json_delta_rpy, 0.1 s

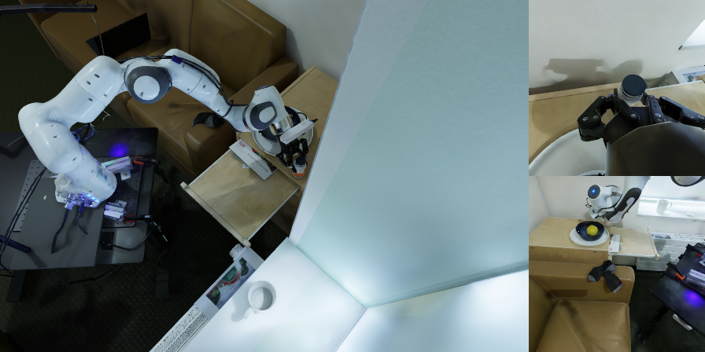R 776 58 249, 39 -59 -71, -83 -56 1, 49. Camera 599 -587 1434, 2 46 -89, 100 -5 0

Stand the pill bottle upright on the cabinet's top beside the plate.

{"arm": {"grip": 0.10}}
